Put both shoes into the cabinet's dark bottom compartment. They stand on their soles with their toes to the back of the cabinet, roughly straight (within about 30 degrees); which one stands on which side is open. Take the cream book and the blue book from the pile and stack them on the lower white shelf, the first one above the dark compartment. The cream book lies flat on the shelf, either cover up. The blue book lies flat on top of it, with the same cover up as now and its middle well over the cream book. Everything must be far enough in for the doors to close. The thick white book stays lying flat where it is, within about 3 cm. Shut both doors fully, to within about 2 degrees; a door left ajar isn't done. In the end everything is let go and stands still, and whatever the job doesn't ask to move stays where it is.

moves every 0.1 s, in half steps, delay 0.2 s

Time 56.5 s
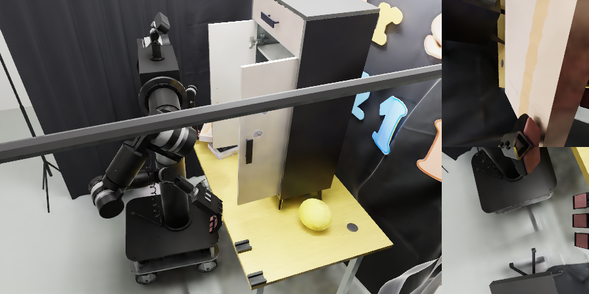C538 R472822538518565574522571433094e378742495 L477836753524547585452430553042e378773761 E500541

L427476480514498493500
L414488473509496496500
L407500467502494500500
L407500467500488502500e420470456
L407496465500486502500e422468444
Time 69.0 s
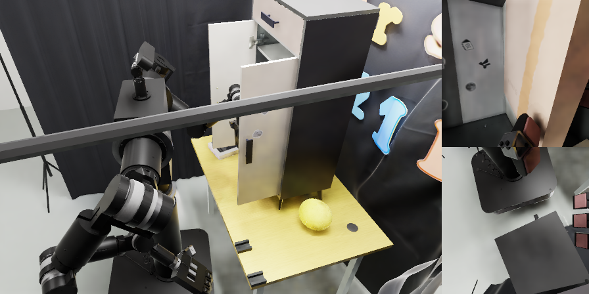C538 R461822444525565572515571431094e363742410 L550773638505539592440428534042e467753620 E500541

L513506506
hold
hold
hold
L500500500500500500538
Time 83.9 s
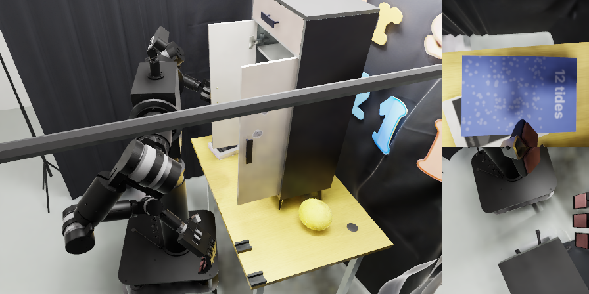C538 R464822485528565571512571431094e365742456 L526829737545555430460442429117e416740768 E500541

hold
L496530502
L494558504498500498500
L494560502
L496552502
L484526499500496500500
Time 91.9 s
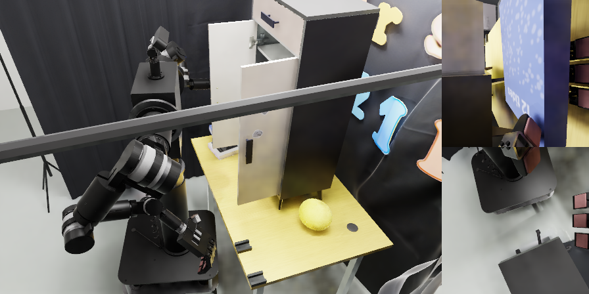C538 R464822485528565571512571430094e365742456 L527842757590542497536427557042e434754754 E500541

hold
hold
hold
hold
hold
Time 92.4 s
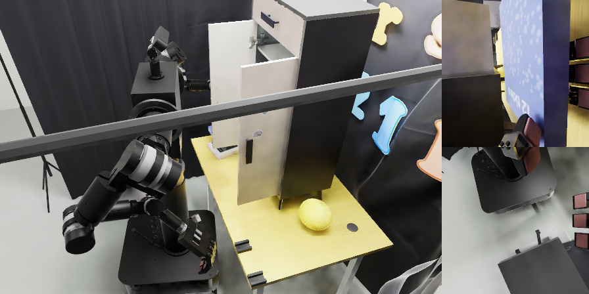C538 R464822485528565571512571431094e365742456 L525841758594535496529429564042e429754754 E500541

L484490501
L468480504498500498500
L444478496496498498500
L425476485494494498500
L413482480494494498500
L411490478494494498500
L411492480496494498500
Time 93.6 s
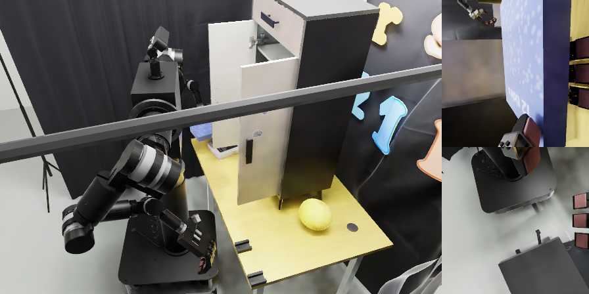C538 R464822485528565571512571430094e365742456 L490833750595530502520432571042e390740758 E500541

L409500486498496502500
L409498488
L424500491
L444500494500496500500
L472500496
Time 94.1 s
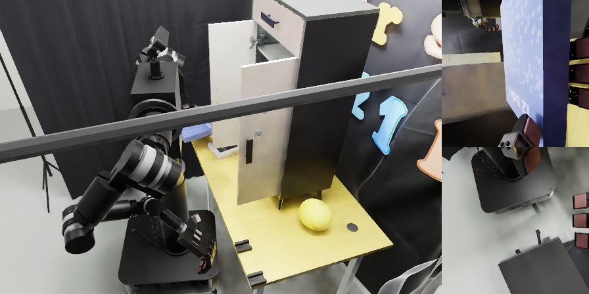C538 R464822485528565571512571430094e365742456 L466832747595529504517433572042e372729755 E500541

L492502497
hold
hold
hold
B499496500
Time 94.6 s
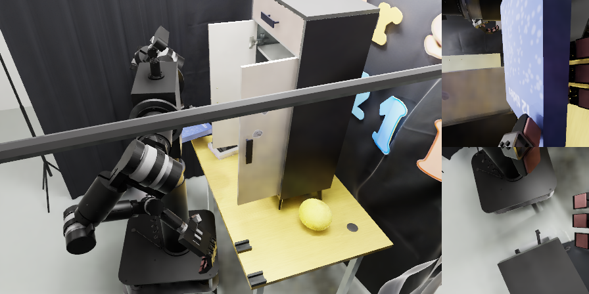C538 R465822485528565571513571431094e366742455 L460832746595529507516433572042e367727753 E500541

B497491501
B496487501
B495482502
B494480502
B494479502
B494479502
B494479503
B494479503
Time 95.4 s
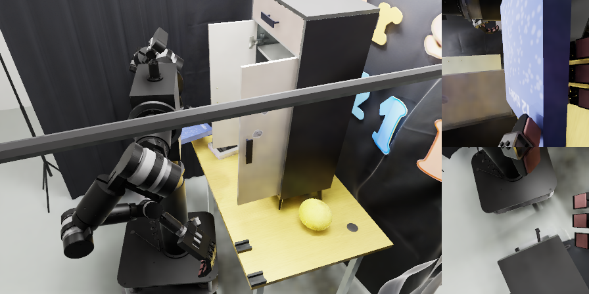C538 R464822480528565571513571431094e365742451 L459832742595529507516433572042e366727748 E500541

B493479503
B493479503
B493479503
B493479503
B494479503
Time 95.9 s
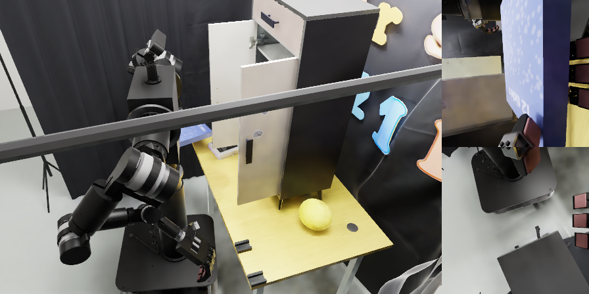C538 R463822474528565571513571431094e364742444 L457832736595529507515433573042e365727742 E500541

B494479503
B494479503
B494479503
B493479503
B493479503
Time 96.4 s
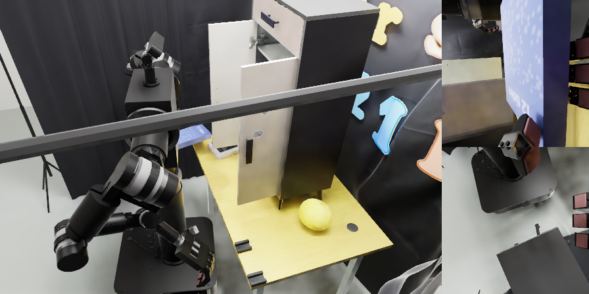C538 R463822469527565571513571431094e364742438 L455832730595529507515433573042e363727736 E500541

B493478503
B493478503
B494478503
B494479503
B494479503
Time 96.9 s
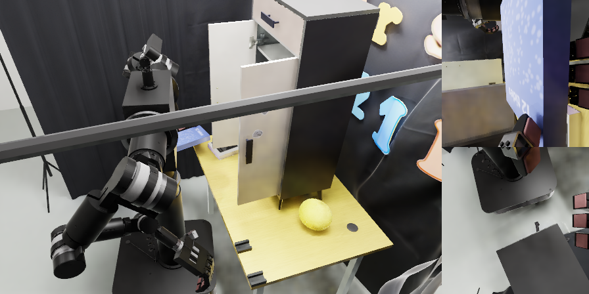C538 R462822463527565571513571431094e364742432 L453832724595529508515433573042e361727729 E500541

B494479503
B493479503
B493479503
B493479503
B493479503
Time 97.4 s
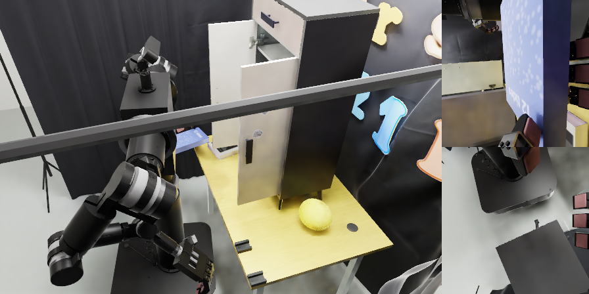C538 R462822457526565572514571431094e363742425 L451832718595529508514433573042e359727723 E500541

B494479503
B494479503
B494479503
B493479503
B493479503
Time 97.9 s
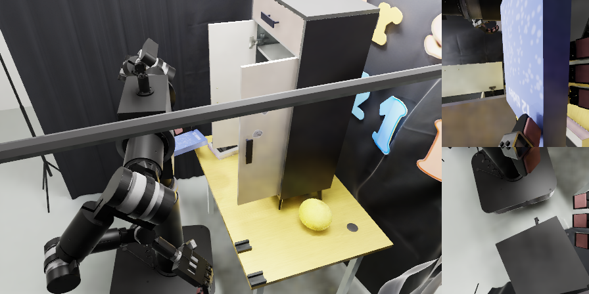C538 R461822451526565572514571431094e363742419 L449832712595529509514433573042e357727716 E500541

B493479503
B493479503
B495483502
B496488501
B497493501
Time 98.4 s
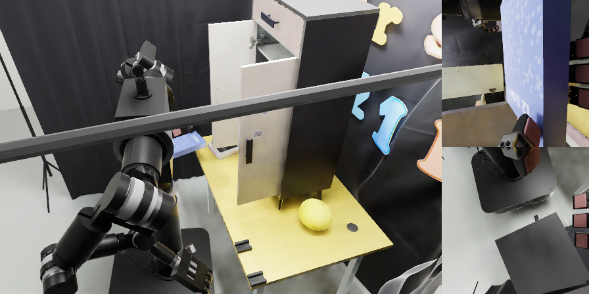C538 R461822445525565572515571431094e363742413 L447832706595529510513433573042e355727710 E500541

hold
hold
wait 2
L506494479
L515488457500502500500
L521482434500506502500
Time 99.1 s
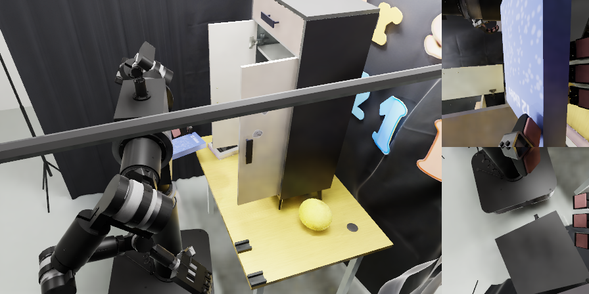C538 R460822443525565572515571431094e363742410 L447831703595529510513433573042e354726708 E500541

L529476419
L532474415
L534474415498504500500e501516490
L538474416498502498500e502528484
L543472420
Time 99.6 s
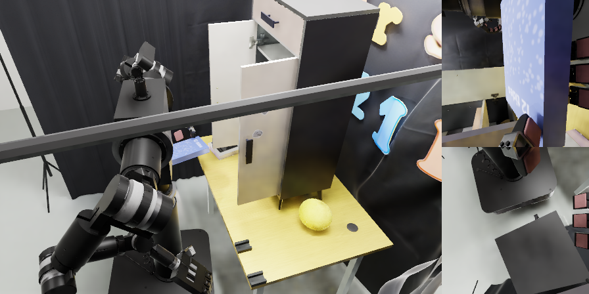C538 R461822443525565572515571431094e363742410 L454826684595531508515434573042e354725709 E500541

L543472420500496500500
L549472421500494500500
L555470424500492498500
L558468428498488498500
L564468433498486498500
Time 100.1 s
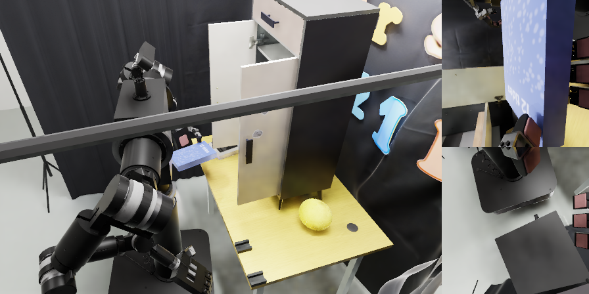C538 R461822443525565572515571431094e363742410 L466819662594531513512434574042e357737702 E500541

L571468437500482498500
L578466446500474498500
L583466455498470498500
L585462461498468498500
L586460465500464498500e591580383
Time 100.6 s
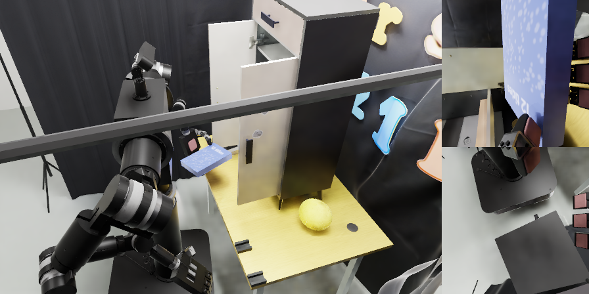C538 R461822443525565572515571431094e363742410 L485811646589531532496434575042e370759684 E500541

L584452465500462498500e603568375
L578444464498458498500
L572436464500460498500
L567430463500462498500
L558420464498460498500
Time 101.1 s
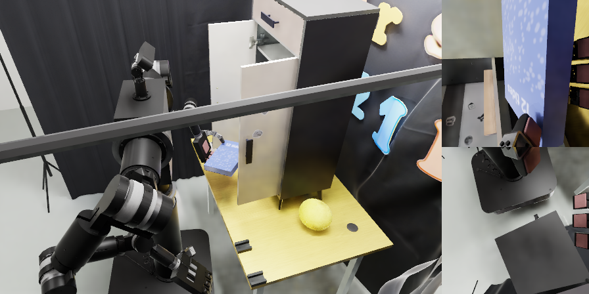C538 R461822443525565572515571431094e363742410 L506799638570531564468434568042e397777654 E500541

L550416463500460500500
L544414465500462500500
L540410466498464500500
L537410472500464500500
L539410478500466500500
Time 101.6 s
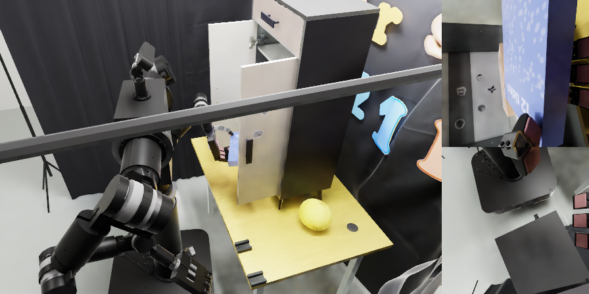C538 R461822443525565572515571431094e363742410 L519778630539532587445433549042e430774626 E500541

L558430500498472502500
L578452523498476504500
L566474525500482504500
L552488524500490504500
L527496515
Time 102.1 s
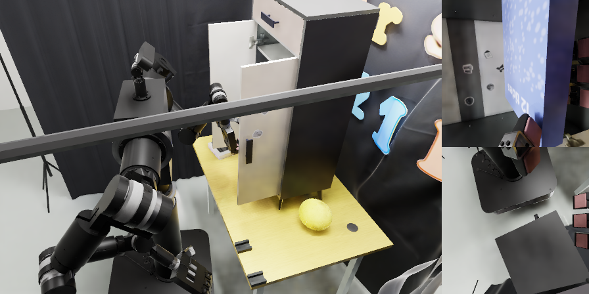C538 R460822443525565572515571431094e363742410 L534761630512533594435431532042e457758613 E500541

L506496503
hold
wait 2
L511504507
L525506513498500502500
L538510518496500504500
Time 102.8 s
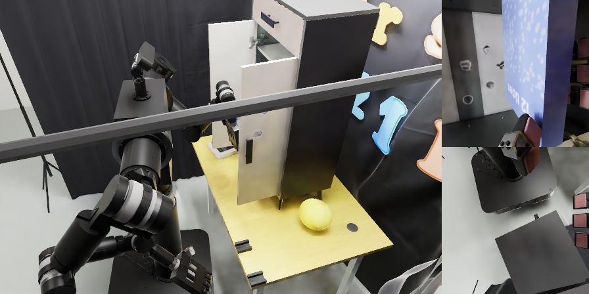C538 R460822443525565572515571431094e363742410 L540760633508533594435431531042e463754614 E500541

L550512522495500506500
L550512522495498506500e539478530
L546510521496498504500e536480534
L538510518498500504500
L529512511
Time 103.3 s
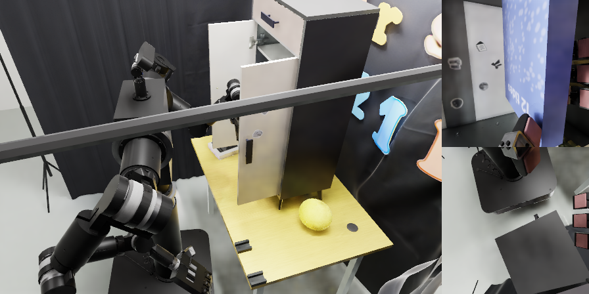C538 R460822443525565572515571431094e363742410 L551763638506538592437429533042e470750618 E500541

L521512506498500504500
L517512506
L512504503e510496515
Le507500513
hold
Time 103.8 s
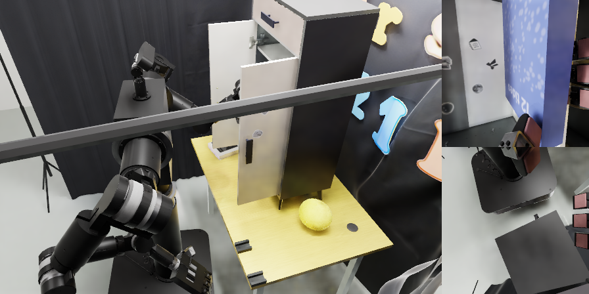C538 R460822443525565572515571431094e363742410 L558766640505539592439428534042e474747621 E500541

hold
L494500499500500500518
L490500499500500500518
L475502493
L459502487
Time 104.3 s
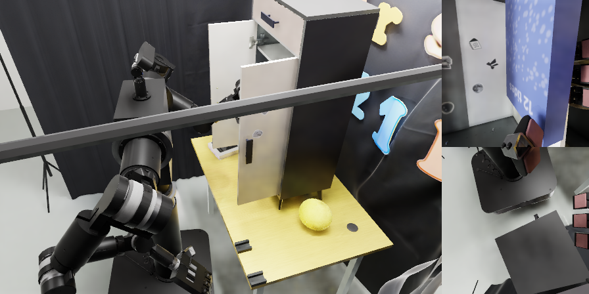C538 R460822443525565572515571431094e363742410 L557766640505539592439428534058e474748623 E500541

L475502491
L494500497e501504510
Le505500511
hold
hold
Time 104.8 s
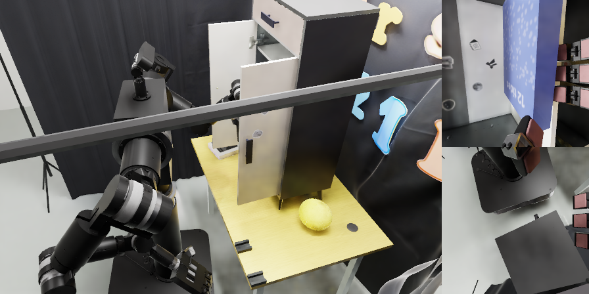C538 R460822443525565572515571431094e363742410 L552766638505539592439428534059e472750623 E500541

hold
L479500494500500500521
L457500487500500500521
L449488472501504494505
L442474459501508490500
